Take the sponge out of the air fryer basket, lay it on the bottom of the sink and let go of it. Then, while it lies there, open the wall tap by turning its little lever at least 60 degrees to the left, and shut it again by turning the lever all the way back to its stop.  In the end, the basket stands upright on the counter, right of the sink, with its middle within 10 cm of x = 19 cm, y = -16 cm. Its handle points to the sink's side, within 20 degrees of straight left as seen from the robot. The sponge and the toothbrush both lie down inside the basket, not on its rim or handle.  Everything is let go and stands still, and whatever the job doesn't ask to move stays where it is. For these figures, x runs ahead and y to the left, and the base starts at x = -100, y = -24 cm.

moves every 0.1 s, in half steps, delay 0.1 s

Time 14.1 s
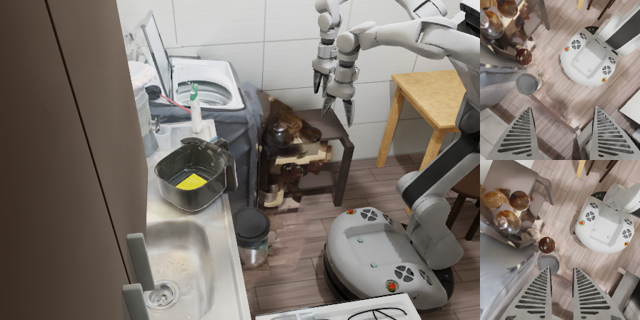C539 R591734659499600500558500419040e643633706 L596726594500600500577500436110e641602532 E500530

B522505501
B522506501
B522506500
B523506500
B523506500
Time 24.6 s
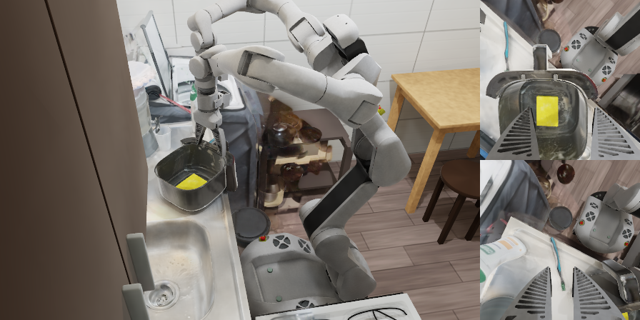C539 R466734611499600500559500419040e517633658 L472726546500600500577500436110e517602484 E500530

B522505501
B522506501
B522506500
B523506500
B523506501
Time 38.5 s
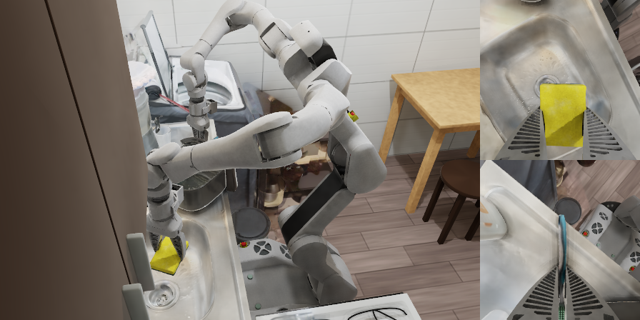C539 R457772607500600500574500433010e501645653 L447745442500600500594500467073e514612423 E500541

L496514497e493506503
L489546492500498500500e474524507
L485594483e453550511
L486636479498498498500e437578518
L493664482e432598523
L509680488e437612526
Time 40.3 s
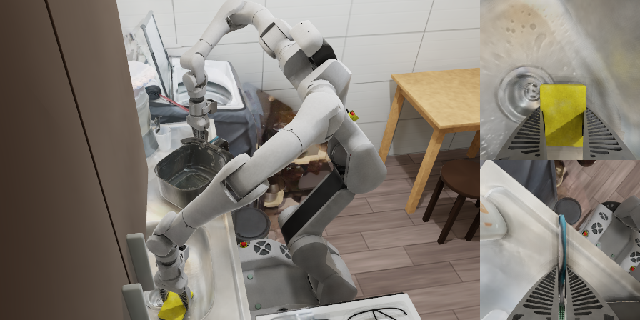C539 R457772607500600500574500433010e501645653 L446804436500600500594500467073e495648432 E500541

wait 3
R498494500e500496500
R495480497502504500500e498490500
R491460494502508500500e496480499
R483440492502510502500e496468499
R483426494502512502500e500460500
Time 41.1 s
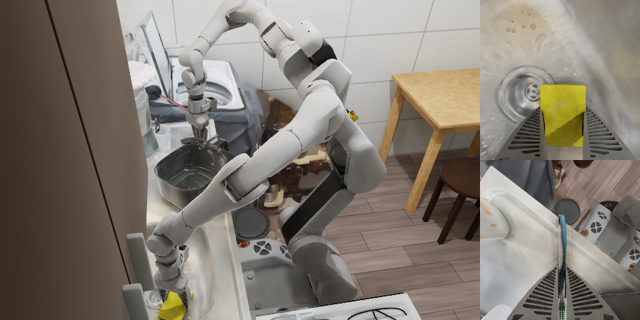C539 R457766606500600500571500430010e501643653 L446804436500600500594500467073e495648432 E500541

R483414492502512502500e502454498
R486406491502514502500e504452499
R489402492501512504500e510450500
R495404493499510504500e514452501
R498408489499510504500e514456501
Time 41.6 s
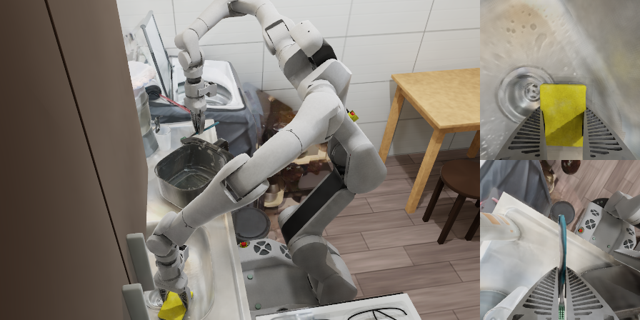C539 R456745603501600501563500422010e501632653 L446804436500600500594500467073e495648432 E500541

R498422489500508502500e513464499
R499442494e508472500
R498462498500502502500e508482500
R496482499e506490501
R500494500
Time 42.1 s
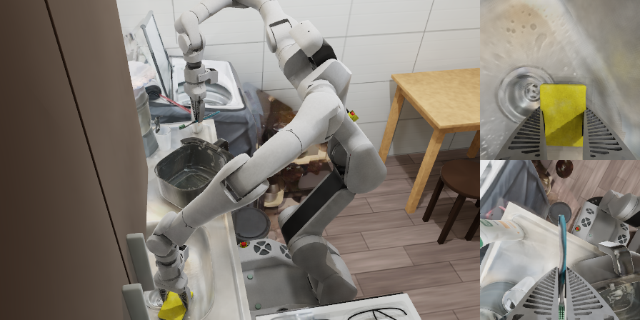C539 R457731601500600500559500419010e504625653 L446804436500600500594500467073e495648432 E500541

hold
hold
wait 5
R497496493498502500500e498494498
R488490477498506502500e491482492
R474480458497510505500e481466484
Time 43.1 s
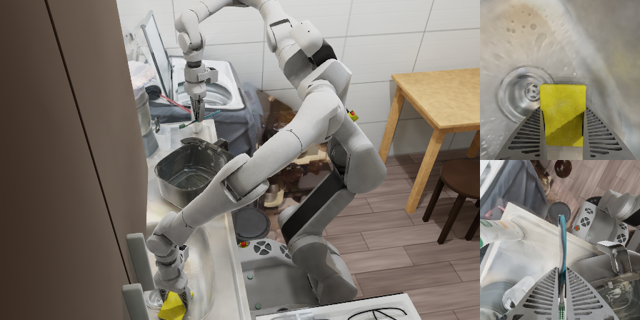C539 R457730600500600499558499418010e503623652 L446804436500600500594500467073e495648432 E500541

R464476439497514505500e471450473
R459472422495518505500e462440459
R456476409497520505500e454436447
R457480395499522506500e444436433
R467494385499524504500e439442420
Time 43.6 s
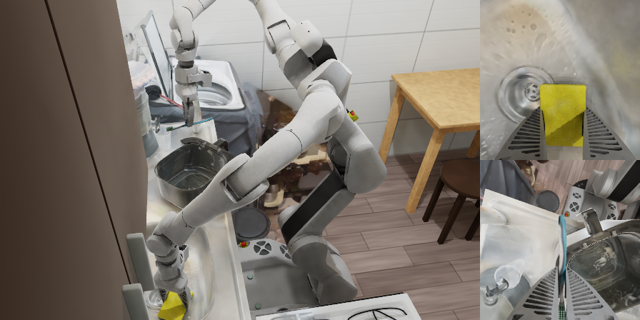C539 R448722578495600494544496410010e495611642 L446804436500600500594500467072e495648432 E500541

R478506381500524500500e437450409
R493518384502524498500e435462399
R510530392507524497500e440474398
R526538403509522494500e444488398
R537544420510518492500e452498406
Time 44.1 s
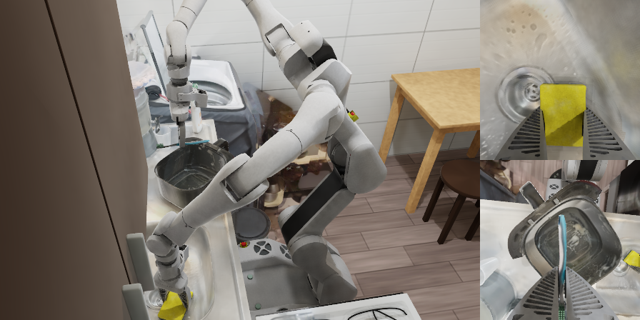C539 R447724547495600495522496403010e480600620 L446804436500600500594500467072e495648432 E500541

R539542439508514493500e463502421
R535534458507510495500e476504440
R523520476505506497500e485506462
R510510490e493504484
R503504496
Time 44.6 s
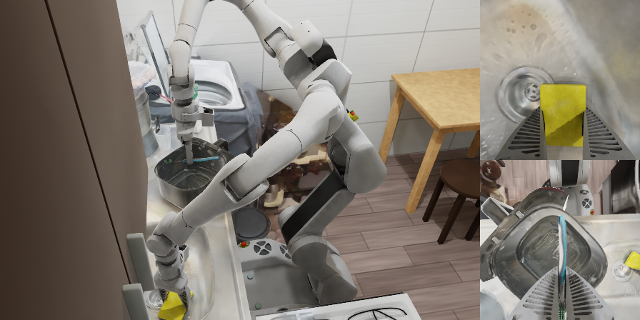C539 R454731535500600500511500401010e473600605 L446804436500600500594500467072e495648432 E500541

R503500496
R501500496
R501500496
R503500496
hold
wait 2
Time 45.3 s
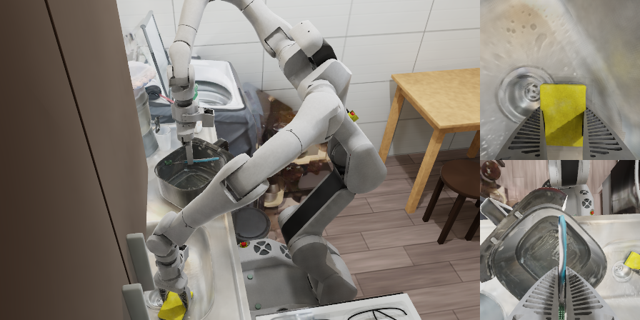C539 R454732535500600500511500401011e472601603 L446804436500600500594500467072e495648432 E500541

hold
R496522499e491512492
R489576502502500500500e470540477
R489638504e451572461
R502672509e444596454
R515664507500496498500e454596458
R520614504e470570469
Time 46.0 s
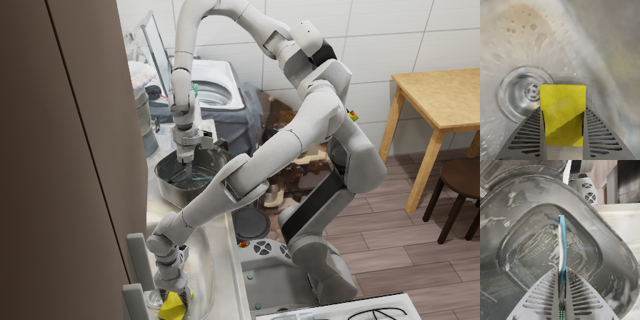C539 R452758534499600500512500401011e465613597 L446804436500600500594500467072e495648432 E500541

R514552503e487534485
R503516505
R497504505
R495502505
R497502504
R497502504
hold
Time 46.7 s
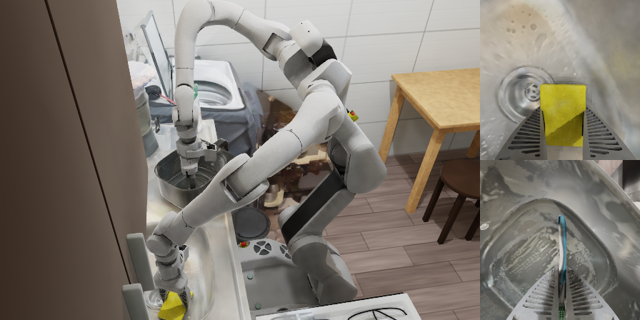C539 R455769534499600500513500401011e461621594 L446804436500600500594500467072e495648432 E500541

hold
R500500502500500500540 L500500500500500500538
R500500500500500500540 L500500500500500500538
R500500500500500500534 L500500500500500500523
R500500500500500500514 L500500500500500500505
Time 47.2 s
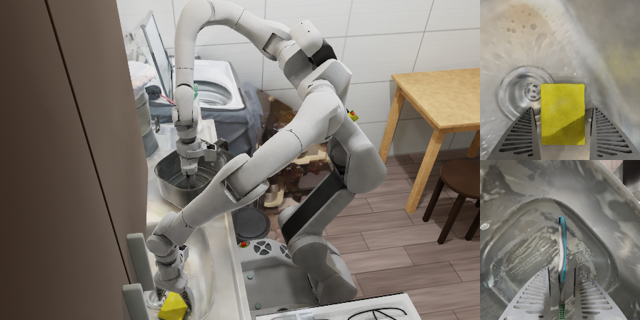C539 R454769535499600500513500401050e461621594 L446804436500600500594500467106e495648432 E500541

R500500500500500500506
hold
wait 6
L500470500e508476489
L502418502e521434476
L498402498e526424473
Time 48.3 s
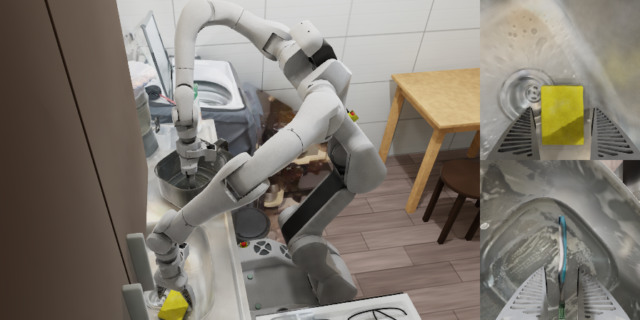C539 R454769535499600500513500401059e461621594 L447801437501600500594499466108e496646431 E500541

L490440498e517456485
L495480495
L501496494
L501498496
L503500496
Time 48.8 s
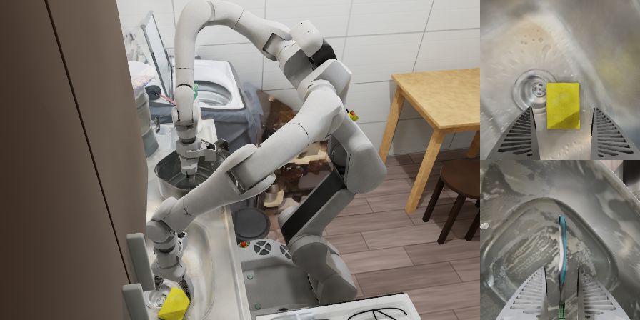C539 R454769535499600500513500401059e462620595 L446791437500600500594500467108e499638428 E500541

L503500496
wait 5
R497476504e507484508
R495416513502502498500e525444528
R498348520e549404551
R504312511e568386565
R515322507495500503500e574400565
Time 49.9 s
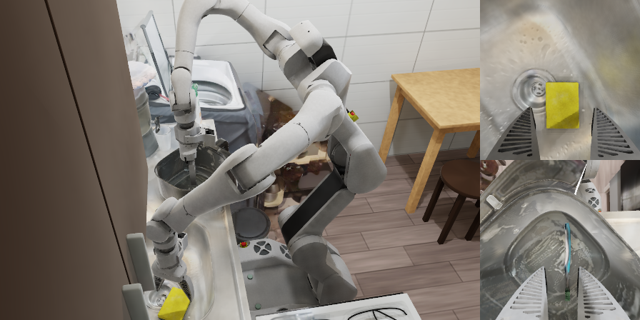C539 R455750539501600502512502401059e466610600 L446791437500600500594500467108e499638428 E500541

R514376503495498505500e558432547
R505440497e530470523
R501480496
R503494496
R503496496
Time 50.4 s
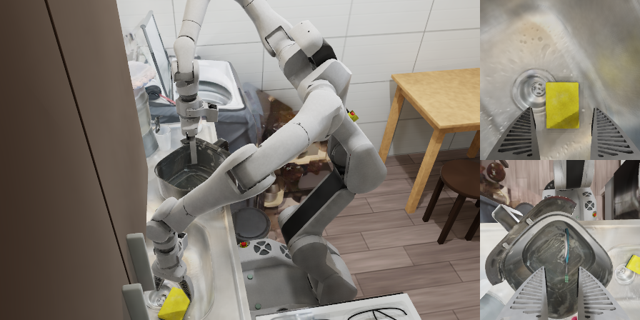C539 R457730540499600500513500401059e476598608 L446791437500600500594500467108e499638428 E500541

R503496496
R503496496
R500496498
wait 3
R499500504500498500500e502500502
R499500516500492502500e506498511
R497502532499484504500e515494524
R506506548499476504500e521492535
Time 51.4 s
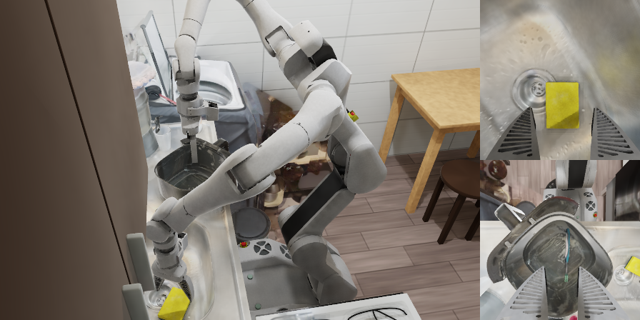C539 R457729541498600500517500401059e477597610 L446791437500600500594500467108e499638428 E500541

R514506558499470506500e528492543
R526506563499466504500e535492550
R537506567500462502500e536494552
R549508569500460498500e540498553
R558508567501460496500e540502553
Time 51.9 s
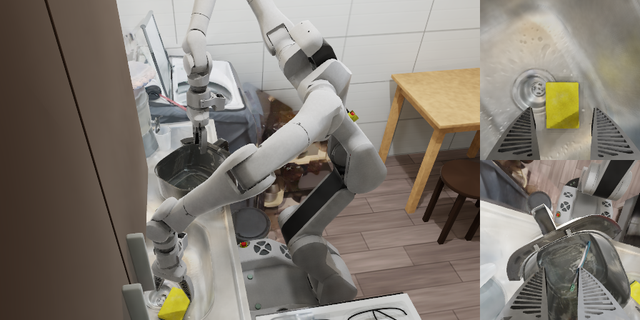C539 R463732557495600499546501411059e485596622 L446791437500600500594500467108e499638428 E500541

R562510566503460496500e540504551
R563510560501464496500e539506547
R560510553501468494500e536508542
R551508541501472496500e530510535
R540506533501480496500e523508525
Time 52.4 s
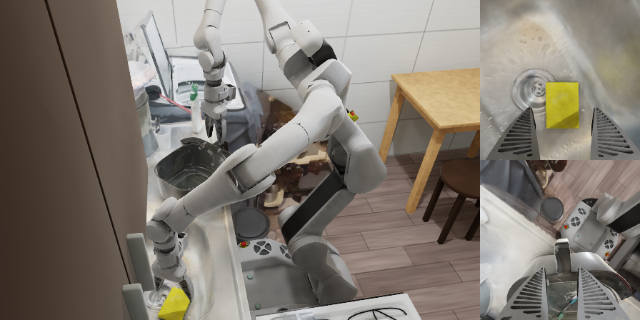C539 R477734573498600500573501431059e494597633 L446791437500600500594500467108e499638428 E500541

R527504520500488498500e513504515
R511502508e505502505
R505502503
R504502503
R504502503
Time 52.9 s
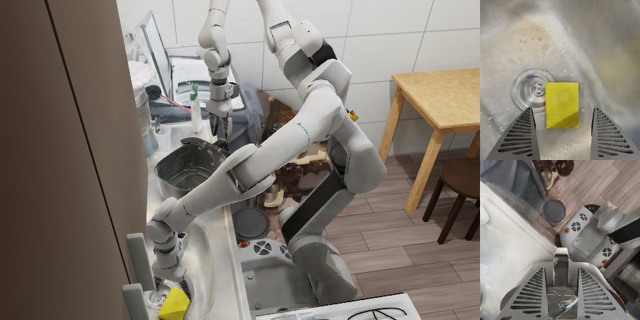C539 R481735576499600500578501437059e496599637 L446791437500600500594500467108e499638428 E500541

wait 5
R498516500e485516503
R496554499e463556513
R500582498e449590520
R509572496e459580518
R509536494e480542508
R501510494
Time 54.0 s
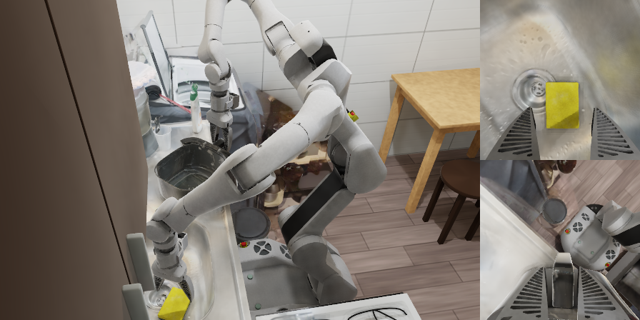C539 R481748577499600500578501437059e489611639 L446791437500600500594500467108e499638428 E500541

R496502497
R495500497
R495500497
hold
hold
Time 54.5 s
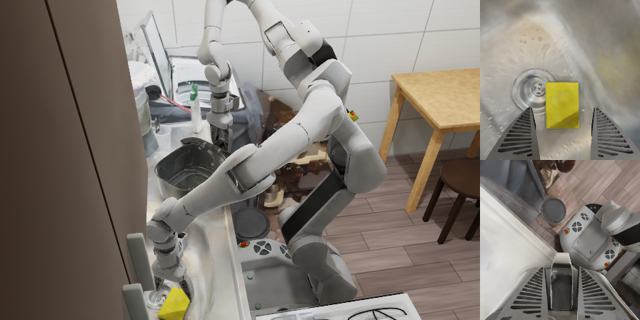C539 R481749577499600500578500437059e489612640 L446791437500600500594500467108e499638428 E500541

hold
hold
R500500500500500500460
R500500500500500500460
R502500500500500500460
R502500500500500500460
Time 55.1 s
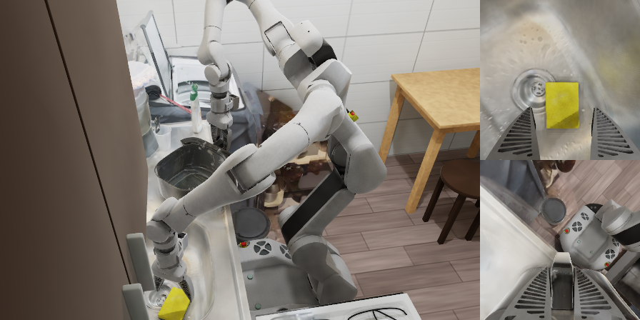C539 R481749576499600500578500437043e489612640 L446791437500600500594500467108e499638428 E500541

R500500500500500500460
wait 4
R504498491500510500490
R506498481500518500490
R505498475500522500490
R506500473500524498490e485528501
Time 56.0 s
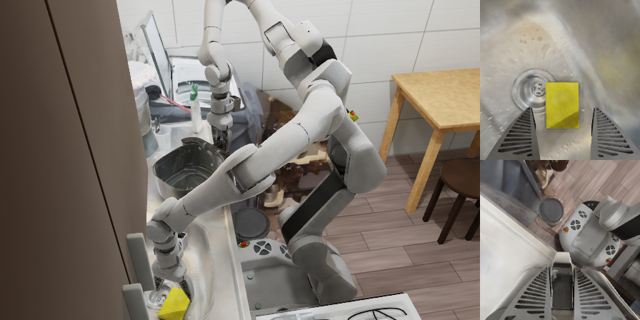C539 R481748574499600500572501430043e487613639 L446791437500600500594500467108e499638428 E500541

R506500473500524498490e485534503
R509502477498518498490
R504500478498516500490
R504498472500520500490
R502500470500520500490e480518490
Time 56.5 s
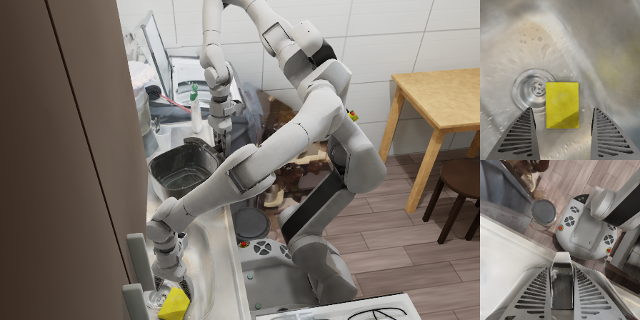C539 R482748567499600500557500418043e484617638 L446791437500600500594500467108e499638428 E500541

R503502476500518500490e485522495
R507502475500518498490
R504500472500520498490
R501500474500520498490
R499500475500520500490
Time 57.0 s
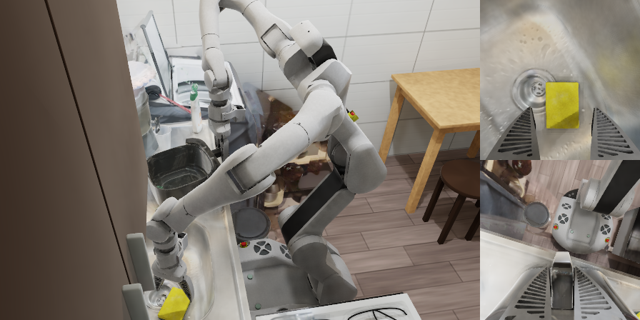C539 R482747560500600500542500409043e479619633 L446791437500600500594500467108e499638428 E500541

R497502473500518500490
R500502471500518500490
R499500473500520500490
R497500475500520500490
R500502482500512500490
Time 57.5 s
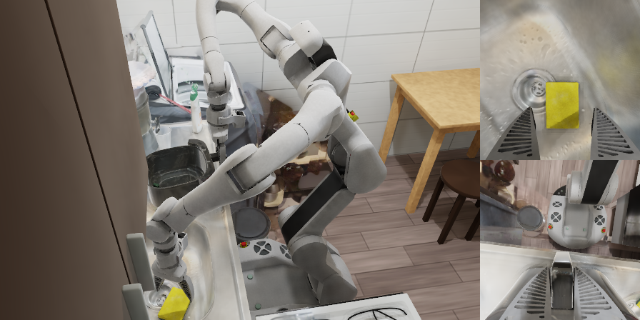C539 R481747553499600500525500403043e474620628 L446791437500600500594500467108e499638428 E500541

R498502481500512498490
R497500477500516498490
R493500474500518500490
R493500474500518500490
R496502481500512500490
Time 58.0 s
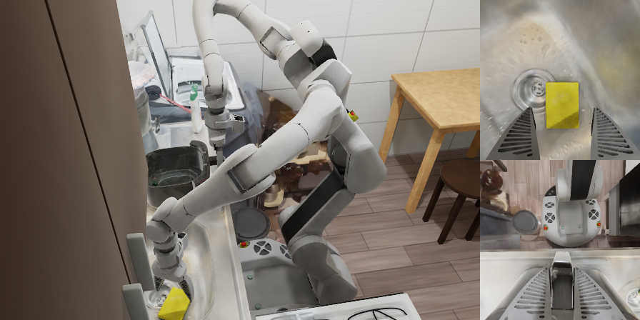C539 R479747547500600500512500401043e470621623 L446791437500600500594500467108e499638428 E500541

R496502481502512500490
R495500474500516500490
R492500472500518500490
R492500472500520500490
R494502478500514500490
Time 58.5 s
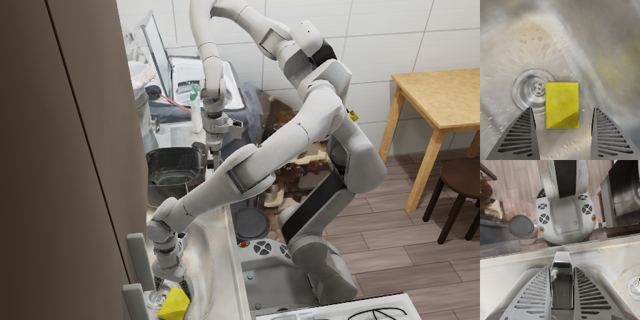C539 R478747541500600500497500400043e467623617 L446791437500600500594500467108e499638428 E500541

R494502478500514500490
R491500474500516500490
R490502471500518500490
R490502471500518500490
R492502478500514500490
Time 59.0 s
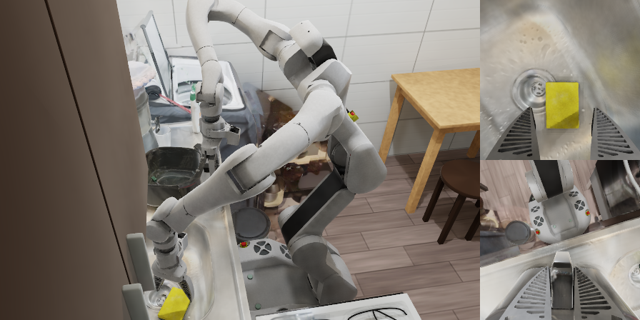C539 R476747535500600501483501401043e464625610 L446791437500600500594500467108e499638428 E500541

R492502478498514500490
R491500474498516500490
R488500471500518500490
R488500471500520500490
R492502480500514502490
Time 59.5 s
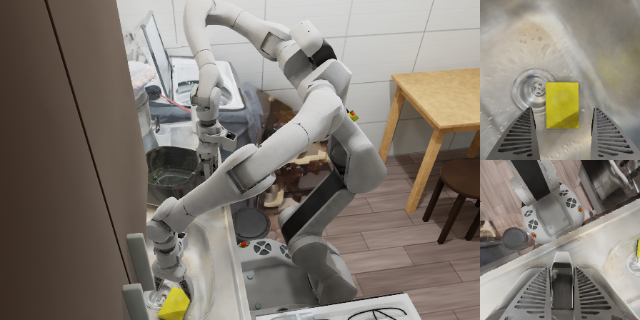C539 R473747529500600501468501405043e461627605 L446791437500600500594500467108e499638428 E500541

R492502482500512500490
R489500475500516500490
R486500470500520500490
R487502473500520500490
R492502482498512500490
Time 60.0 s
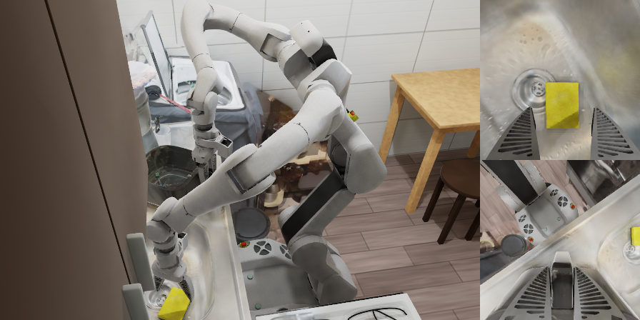C539 R470747523500600501454501411043e459630599 L446791437500600500594500467108e499638428 E500541

R492502482498512500490
R488500477500518500490
R483500474500522502490
R485502474500520502490
R485502476500520500490
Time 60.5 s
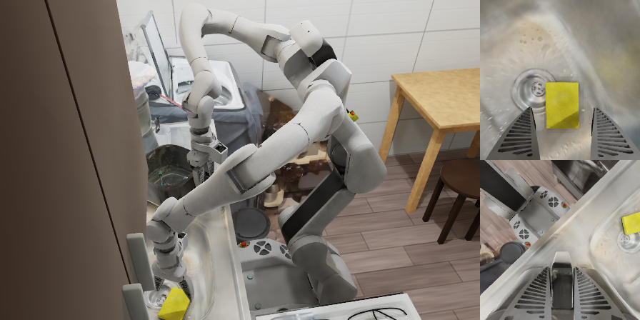C539 R467747518500600501441500419043e458633593 L446791437500600500594500467108e499638428 E500541

R483502474500520500490
R481502474500522500490
R486502479500518500490
R486502481498520500490
R482500478498524500490
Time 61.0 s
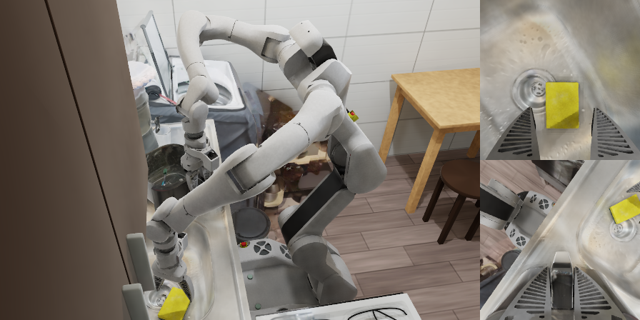C539 R463748513500600501428501431043e457638587 L446791437500600500594500467108e499638428 E500541

R478502477500524500490
R487502485500516500490
R485502485500518500490e502496480
R483502484500522500490e503494476
R473500484499522504490
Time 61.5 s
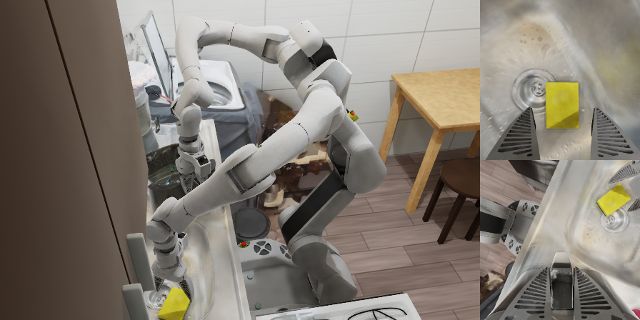C539 R460748508501600500416501446043e457641583 L446791437500600500594500467108e499638428 E500541

R478498487500516502490
R486500491500516500490
R486500491500518500490e504488482
R484502490500518500490e504480482
R478496489500514502490
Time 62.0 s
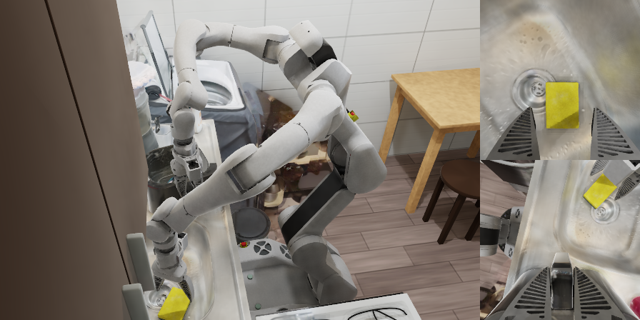C539 R456749506501600501408502461043e458642579 L446791437500600500594500467108e499638428 E500541

R478496489499512504490
R485498495500514502490
R489500496500512500490e504476491
R491502496500510500490e504464489
R480492490497508504490
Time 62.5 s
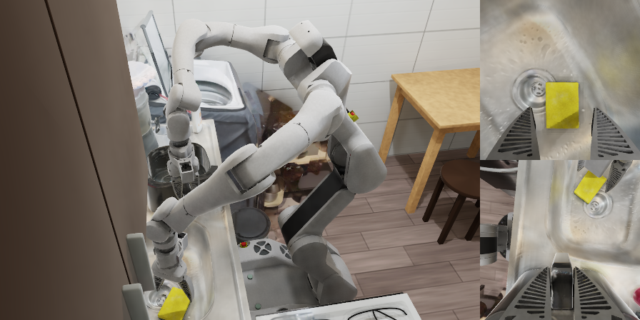C539 R453749506502600501404502472042e458640576 L446791437500600500594500467108e499638428 E500541

R481494492497508504490
R486498497500510502490
R489498496500508500490e506468489
R493498496500506500490e509458488
R484490488497504504490
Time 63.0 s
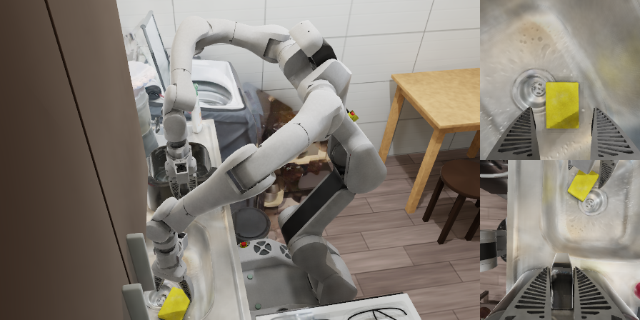C539 R451750505502600501402502479042e459636574 L446791437500600500594500467108e499638428 E500541

R484494490497504504490
R488498498500506502490
R490498500500506502490e508474491
R492500498500506502490e508468491
R483492492
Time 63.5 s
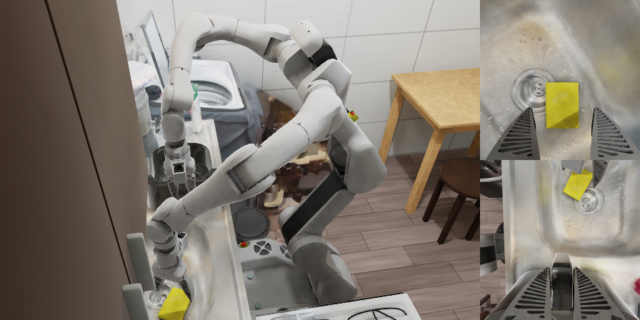C539 R450750505502600501401502484042e460632573 L446791437500600500594500467108e499638428 E500541

R483494492499504504490
R488498498500506502490
R488498500500506500490e505482495
R492500500500506500490e506480493
R489494496
